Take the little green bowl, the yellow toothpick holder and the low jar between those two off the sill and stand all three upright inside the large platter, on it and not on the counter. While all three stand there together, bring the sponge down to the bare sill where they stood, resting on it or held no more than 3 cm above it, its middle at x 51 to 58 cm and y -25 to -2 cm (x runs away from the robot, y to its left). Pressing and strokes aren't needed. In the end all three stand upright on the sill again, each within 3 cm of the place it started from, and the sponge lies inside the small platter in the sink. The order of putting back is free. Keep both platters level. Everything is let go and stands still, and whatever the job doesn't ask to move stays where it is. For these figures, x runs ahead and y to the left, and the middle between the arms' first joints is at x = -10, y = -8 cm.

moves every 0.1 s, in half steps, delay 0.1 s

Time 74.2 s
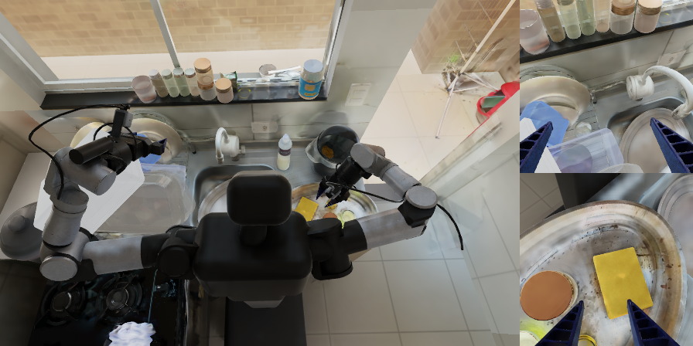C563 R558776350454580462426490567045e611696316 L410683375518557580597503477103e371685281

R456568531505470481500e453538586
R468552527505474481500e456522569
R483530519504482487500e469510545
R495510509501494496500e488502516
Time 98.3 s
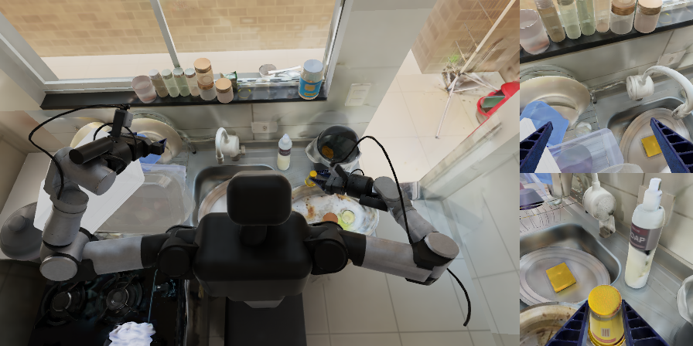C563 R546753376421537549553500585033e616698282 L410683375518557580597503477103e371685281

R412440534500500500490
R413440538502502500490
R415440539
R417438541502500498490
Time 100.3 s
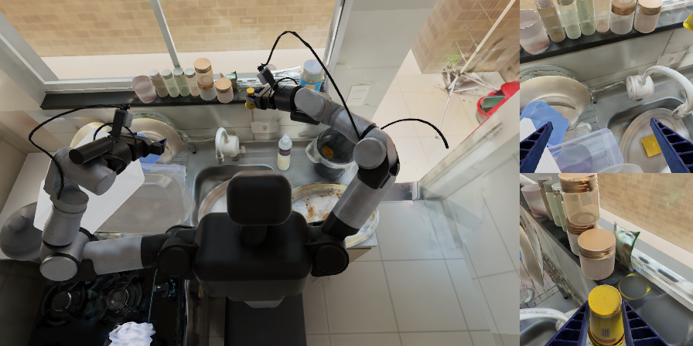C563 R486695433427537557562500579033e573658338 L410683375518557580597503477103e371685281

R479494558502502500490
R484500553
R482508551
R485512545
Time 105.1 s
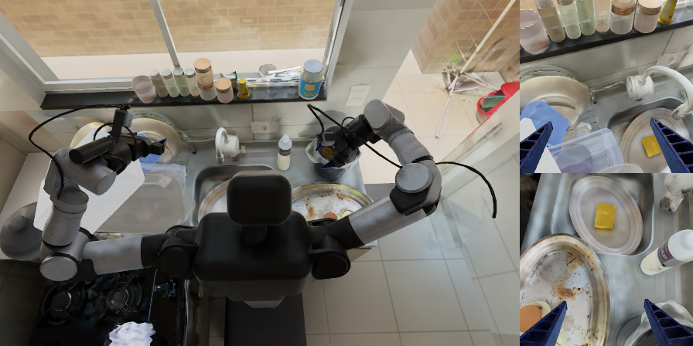C563 R553732376440579492482496598079e599664317 L410683375518557580597503477103e371685281

R514510447493484505500e514512486
R503502479496494503500e505504495
R501500496
hold
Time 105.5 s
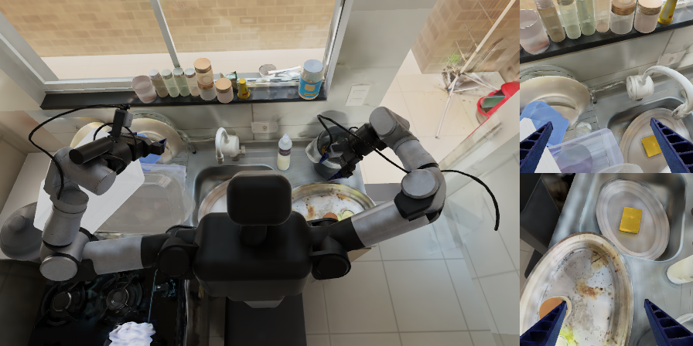C563 R556734366439577482473500596079e602666313 L410683375518557580597503477103e371685281

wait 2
R512510498500502502500e507508495
R539542492500508510500e526530482
R573584477499516518500e543558465
R591624450496522525500e555582447
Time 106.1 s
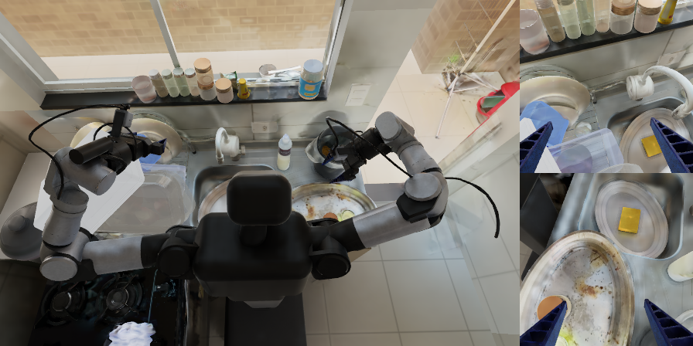C563 R562740365434574485476498597079e605670311 L410683375518557580597503477103e371685281

R585648420494524527500e553596435
R565656397492524526500e539598427
R539644385491522524500e531598422
R519626386491518520500e529612411
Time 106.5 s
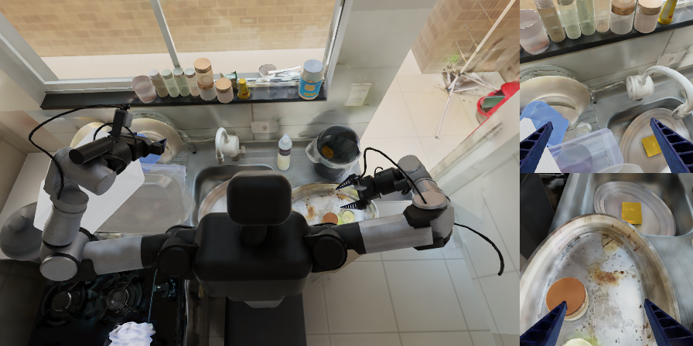C563 R576767350420560494490497599079e613684303 L410683375518557580597503477103e371685281

R507602404495514517500e528616403
R505578426496512511500e527610399
R502554447495510509500e524602395
R501534467497508505500e522594395
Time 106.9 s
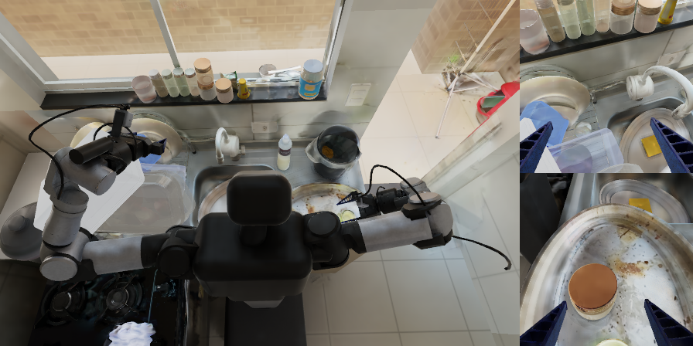C563 R577779339416554496495499600079e614687304 L410683375518557580597503477103e371685281

R501520482e521586398
R501506492e517578402
Re518576406
Re518576406
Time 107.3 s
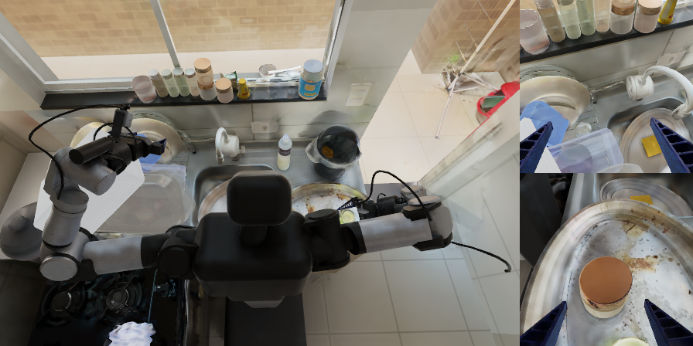C563 R578782336415553498498500600079e614689303 L410683375518557580597503477103e371685281

Re518576406
R474516500
R449532500
R449528496
R467516495
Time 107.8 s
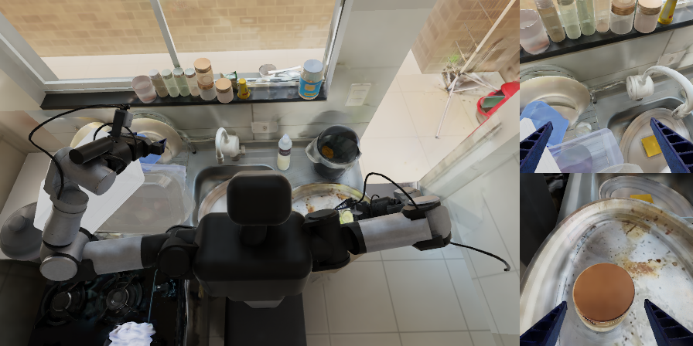C563 R572786336416554499498500600079e614690303 L410683375518557580597503477103e371685281

R479512497
R488506498500500502472
R496502499500500502472
R500502498500500500484
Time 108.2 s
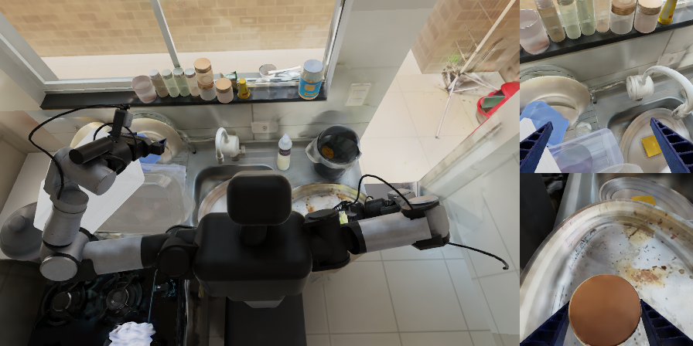C563 R568788336415553499498499600066e615691304 L410683375518557580597503477103e371685281

R500502498500500500488
R500502500500500500488
R500502500498500498488
R500478500
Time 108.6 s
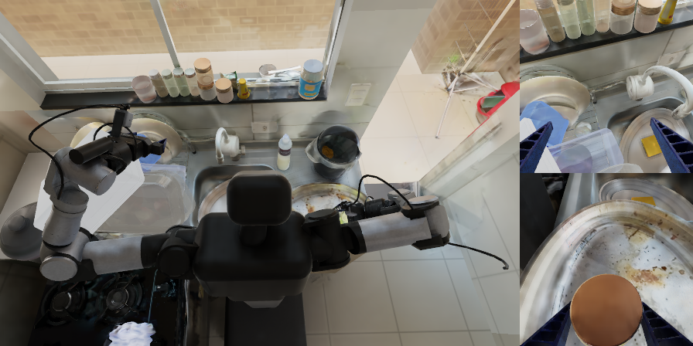C563 R568788336415553499498500600064e614690303 L410683375518557580597503477103e371685281

R500456498
R498442502
R496440501
R498464502
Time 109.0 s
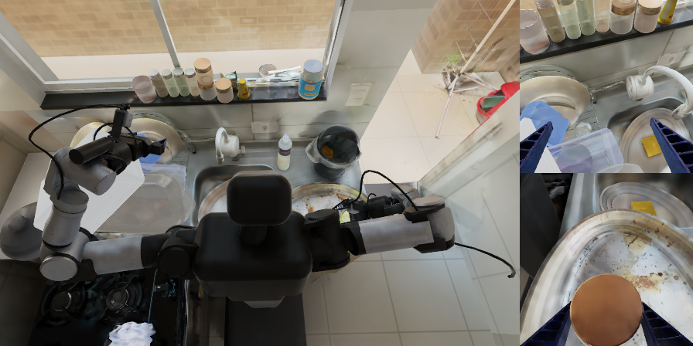C563 R568781335416554498498501600064e614685300 L410683375518557580597503477103e371685281

R498488502
hold
hold
R486464516500502502490
R477432532500504502490
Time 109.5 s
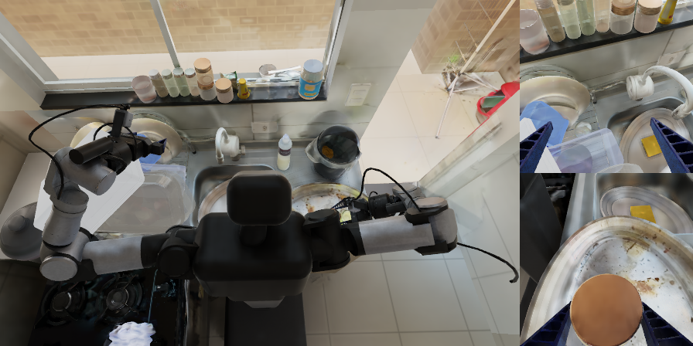C563 R568775336415553499499501600064e613682298 L410683375518557580597503477103e371685281

R467414550502508500490
R460412559502512500490
R455414566504512501490
R454418570504514501490e498498476
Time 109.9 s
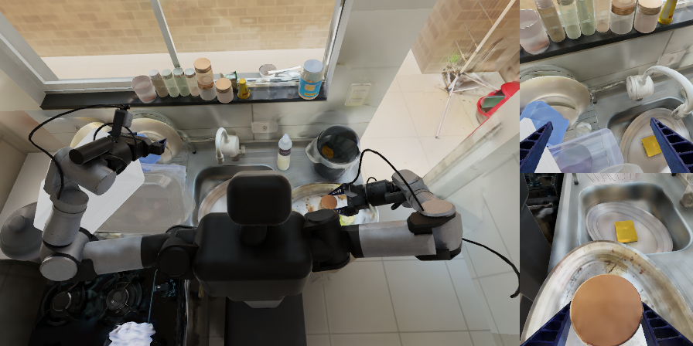C563 R561759347415553505507501600064e611675293 L410683375518557580597503477103e371685281

R453422574502514500490e502506486
R451424578504512499490
R452428580504512499490
R450432581502512502490
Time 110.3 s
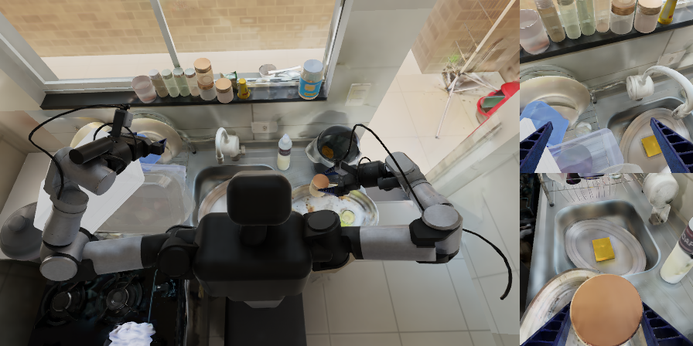C563 R551743362417553515518501598064e611675292 L410683375518557580597503477103e371685281

R450432581502512502490
R452432582504514499490
R450430583504514499490
R450430583504514499490
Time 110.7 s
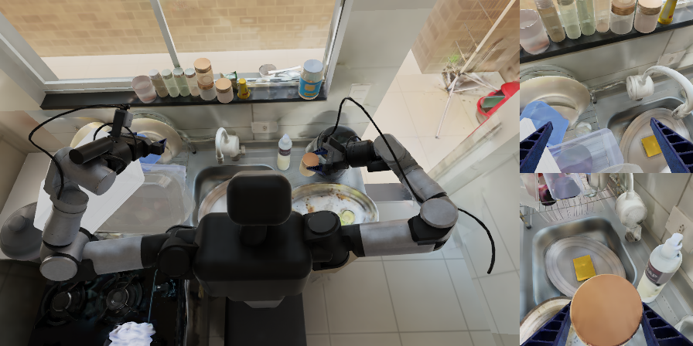C563 R542731377418553522527501596064e612677298 L410683375518557580597503477103e371685281

R450430585504514499490
R450428583504514501490
R448428583504514501490e472484567
R448428583502514502490e462470567
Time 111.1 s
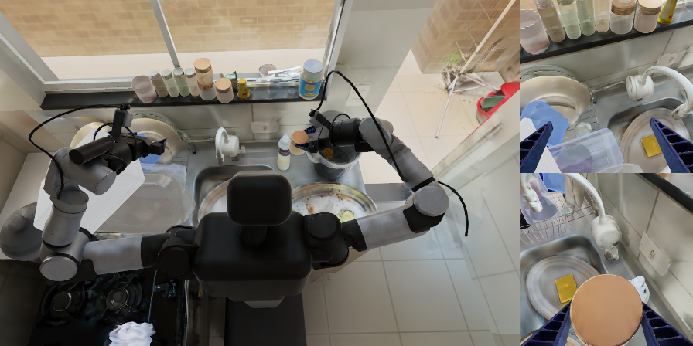C563 R532718394422554531538501593064e610681312 L410683375518557580597503477103e371685281

R449426589502516500490e452466572
R448424585504514499490
R452434584502516500490
R448436585502516500490
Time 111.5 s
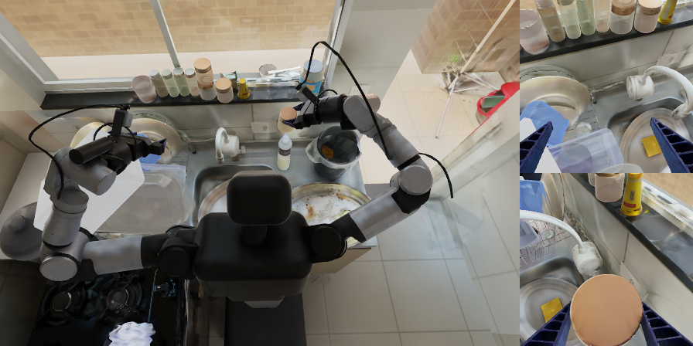C563 R520703414426553541548500587064e599675327 L410683375518557580597503477103e371685281

R455456574502512500490
R463476564502510502490
R469488563500512500490
R480488542500508500490
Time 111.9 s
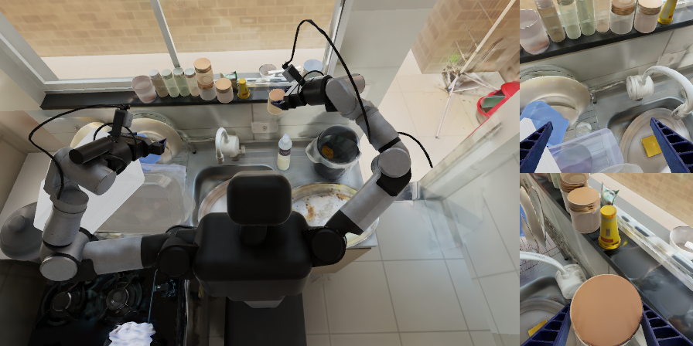C563 R510696428430553547556500583064e587671339 L410683375518557580597503477103e371685281

R480494542500506500490
R474504557500508500490
R468506557500510500490
R474506557500508502490
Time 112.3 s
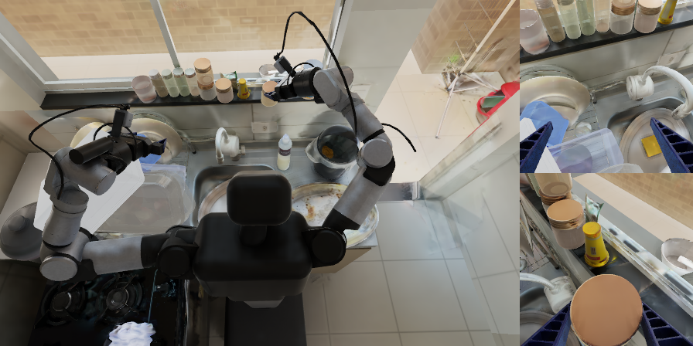C563 R505696438433554551560500580064e577671346 L410683375518557580597503477103e371685281

R474510555
R480514543e445508525
R485510535e454506517
R490512528
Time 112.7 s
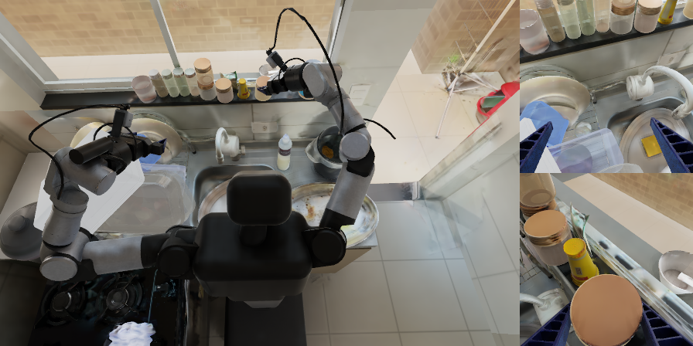C563 R499698447433553551561501579064e566673351 L410683375518557580597503477103e371685281

R487518518
R493520509
R498514502
R502508500500502500517
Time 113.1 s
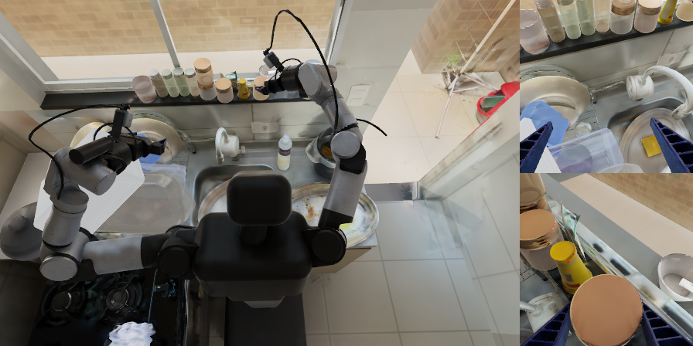C563 R497702451433553552562500579064e561675354 L410683375518557580597503477103e371685281

R502504502500502500517
R500500502500500500512
hold
hold
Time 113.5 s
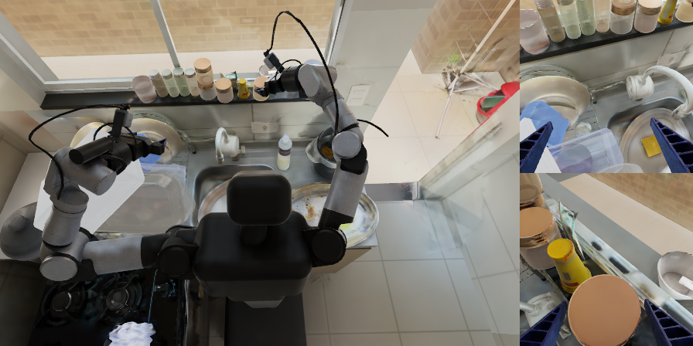C563 R497702451434553553562500578079e562675353 L410683375518557580597503477103e371685281

hold
hold
R527478478
R556454455
R538464470
